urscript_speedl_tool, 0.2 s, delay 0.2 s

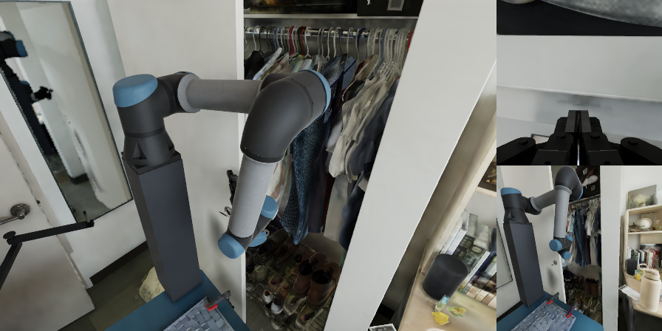R -73 562 853, -34 -33 88, -12 94 31, 1. Camera 996, 0 52 85, 100 0 0

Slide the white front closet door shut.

speedl(in_tool([0.025, -0.017, -0.048, -0.03, 0.05, 0.00]), a=5)
rq_move(254)
